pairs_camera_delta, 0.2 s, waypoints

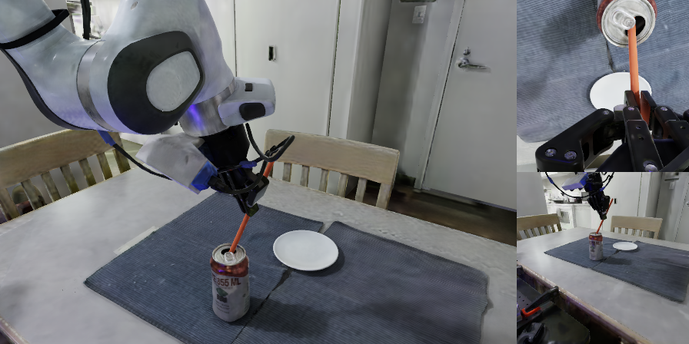R -16 56 570, 27 74 61, -66 -32 68, 7. Camera 487, 0 -90 -43

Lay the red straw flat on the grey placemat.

position x=+16 y=-43 z=+1 rotation rx=+0.2 ry=-0.1 rz=-0.1 grip=-7
